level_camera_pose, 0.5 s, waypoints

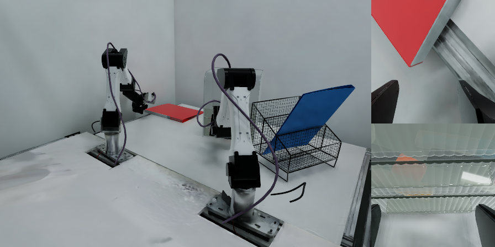R 196 471 1066, 34 29 90, 93 2 -36, 83. L -267 476 1460, 49 68 55, -3 64 -76, 51. Camera 516, 0 37 93, 100 0 0
R549618516534529590593502464083 L433619615549568555497564424051

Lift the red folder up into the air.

R549617517534528590593500464084 L431614621560551562476585453050
